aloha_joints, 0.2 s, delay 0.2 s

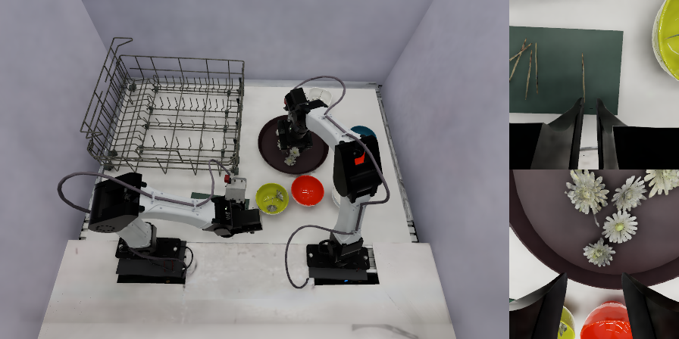R joints 21 111 86 -50 0 11, 362 -155 81, 24 10 -97, 17 -98 -5, 60. L joints -82 91 51 -40 -39 -76, 115 34 51, 63 -5 -77, -5 -100 3, 13. Camera -199 -21 976, 47 0 -88, 4 -100 2
[-1.436, 1.597, 0.892, -0.691, -0.684, -1.329, 0.14, 0.364, 1.939, 1.507, -0.864, -0.001, 0.198, 0.67]

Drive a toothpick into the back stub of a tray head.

[-1.456, 1.641, 0.885, -0.715, -0.731, -1.377, 0.14, 0.385, 1.995, 1.512, -0.885, 0.053, 0.246, 0.67]
